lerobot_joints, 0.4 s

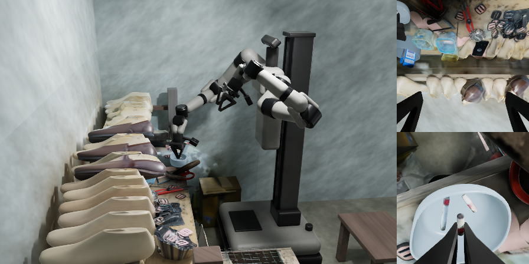R joints -37 24 -53 -84 -52 -26 -77, 447 -32 52, -1 0 -100, 34 94 0, 6. L joints 51 84 116 -134 27 -68 -92, 276 247 407, 57 -3 -82, 2 100 -2, 89. Camera 512 1806 859, -9 -94 -34, -100 9 0
{"right_j1.pos": -37.0, "right_j2.pos": 24.3, "right_j3.pos": -53.2, "right_j4.pos": -83.7, "right_j5.pos": -51.6, "right_j6.pos": -26.2, "right_j7.pos": -76.8, "right_grip.pos": 7, "left_j1.pos": 51.1, "left_j2.pos": 83.8, "left_j3.pos": 116.4, "left_j4.pos": -134.4, "left_j5.pos": 26.8, "left_j6.pos": -67.9, "left_j7.pos": -92.0, "left_grip.pos": 99}

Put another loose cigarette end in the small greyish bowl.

{"right_j1.pos": -35.7, "right_j2.pos": 22.7, "right_j3.pos": -53.2, "right_j4.pos": -81.2, "right_j5.pos": -54.4, "right_j6.pos": -26.9, "right_j7.pos": -74.2, "right_grip.pos": 2, "left_j1.pos": 51.1, "left_j2.pos": 83.8, "left_j3.pos": 116.4, "left_j4.pos": -134.4, "left_j5.pos": 26.8, "left_j6.pos": -67.9, "left_j7.pos": -92.0, "left_grip.pos": 99}
